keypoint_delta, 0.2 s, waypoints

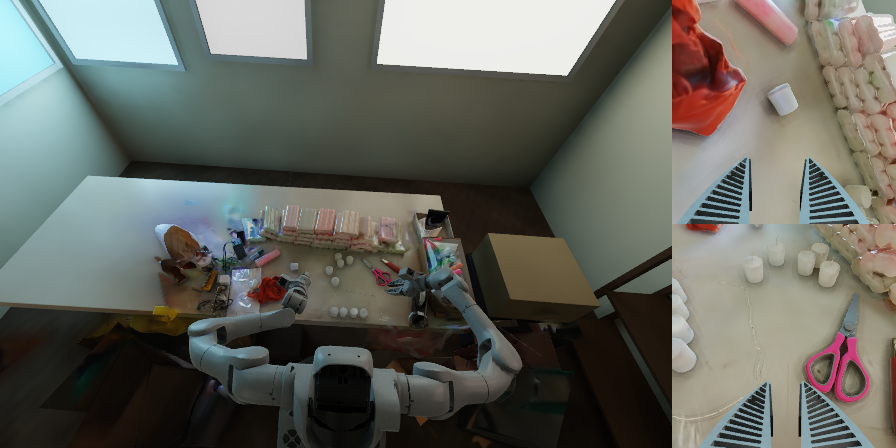R 298 1256 614, -53 80 26, 44 0 90, 28. L -123 1254 658, 1 74 67, 46 -60 66, 54. Camera 1327, 2 78 63, 100 -3 0

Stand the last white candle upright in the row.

R500500500498500496502500504 L494492520493504500498508486
